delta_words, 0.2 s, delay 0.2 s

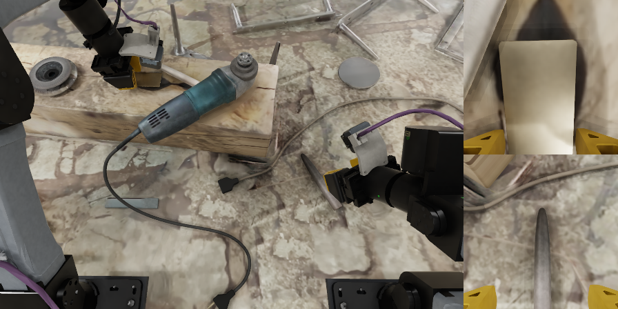R 213 504 193, -28 78 56, 89 0 45, 50. L -227 475 410, 18 98 0, -6 1 -100, 39. Camera 638, -2 91 41, 100 2 0

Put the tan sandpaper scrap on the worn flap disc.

R left 2 down 25 away 6 tipaway 0 close 1 L left 4 down 2 tipaway 0 close 39
